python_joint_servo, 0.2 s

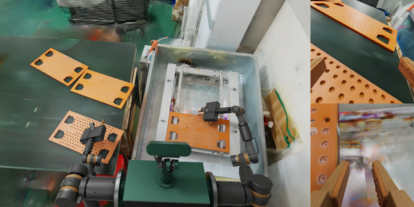R joints 158 -76 66 52 -113 74 -73, 592 -278 -21, 27 66 -70, 96 -25 13, 21. L joints -83 -96 114 -153 28 62 -25, 426 432 90, 94 1 -35, 12 -95 30, 72. Camera -113 49 1237, 52 1 -85, 3 -100 1
right.servo_j([2.759, -1.320, 1.149, 0.906, -1.968, 1.292, -1.269])
right.gripper.move(0.021)
left.servo_j([-1.443, -1.683, 1.992, -2.679, 0.489, 1.078, -0.429])
left.gripper.move(0.072)

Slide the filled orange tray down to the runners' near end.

right.servo_j([2.755, -1.316, 1.143, 0.912, -1.948, 1.333, -1.321])
